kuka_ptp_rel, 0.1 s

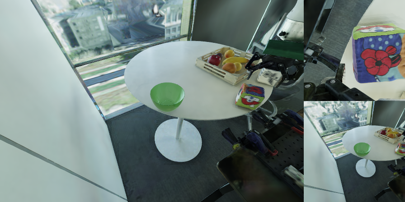R joints 12 -29 -15 -168 -11 140 72, 321 1 123, 1 1 -100, 90 43 1, 88. Camera 153 539 448, 65 -26 -71, -44 -90 -8

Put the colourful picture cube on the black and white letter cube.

PTP_REL {A1 0.31, A2 0.70, A3 -0.24, A4 -0.03, A5 -0.19, A6 0.58, A7 -1.18}
GRIP(88.1)
